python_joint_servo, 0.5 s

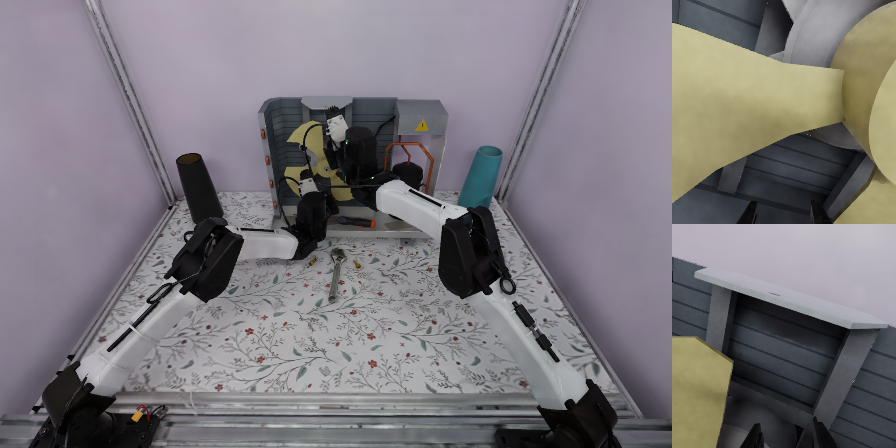R joints 37 152 143 14 21 -19, 625 -9 294, 96 26 7, 23 -93 30, 30. L joints -38 162 125 37 -37 -20, 622 43 119, 100 -1 1, -2 -94 33, 30. Camera -176 -38 661, 77 4 -64, 4 -100 -1
right.servo_j([0.639, 2.657, 2.493, 0.236, 0.370, -0.325])
right.gripper.move(0.030)
left.servo_j([-0.656, 2.829, 2.179, 0.650, -0.651, -0.343])
left.gripper.move(0.030)

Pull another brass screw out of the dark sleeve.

right.servo_j([0.660, 2.702, 2.507, 0.235, 0.606, -0.341])
left.servo_j([-0.607, 2.715, 2.049, 0.645, -0.606, -0.341])
